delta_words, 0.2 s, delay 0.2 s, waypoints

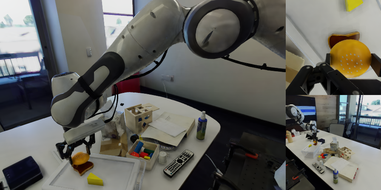R -266 461 496, -1 100 -2, -71 -2 -71, 69. Camera 629, -1 37 93, 100 3 0

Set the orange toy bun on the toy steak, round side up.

R left 4 down 6 away 2 tipaway 1 cw 1 close 40
